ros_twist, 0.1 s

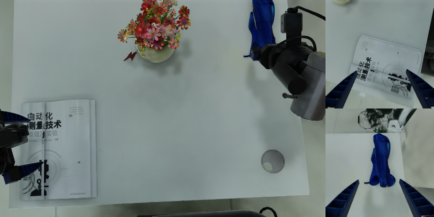R 499 -300 109, 61 0 -79, -1 -100 -1, 83. L 278 311 153, 15 -51 -85, -96 -29 0, 102. Camera 171 6 1043, 19 -1 -98, -6 -100 0

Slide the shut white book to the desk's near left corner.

finished: true
